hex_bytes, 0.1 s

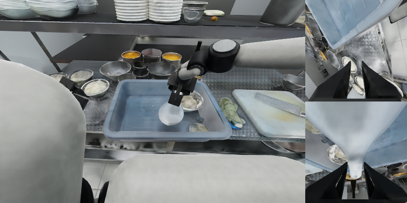R 123 324 375, 6 94 32, -92 -7 38, 42. L -272 306 305, 26 83 48, -42 55 -72, 27. Base. Camera 506, 1 72 70, 100 -1 0

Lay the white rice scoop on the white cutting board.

7726B180A8417E28D1FFF90874A87F7FE827835AF6800800800
